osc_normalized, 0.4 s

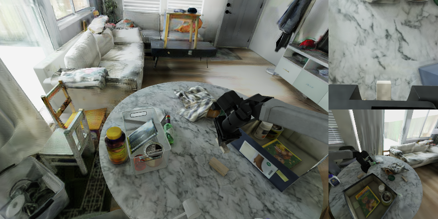R 467 -40 77, 33 -17 -93, -42 -91 2, 22. Camera 295 453 604, 59 -51 -63, -61 -79 6

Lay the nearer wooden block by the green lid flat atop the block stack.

[-0.152, 0.169, -0.035, -0.020, 0.002, 0.360, 0.58]
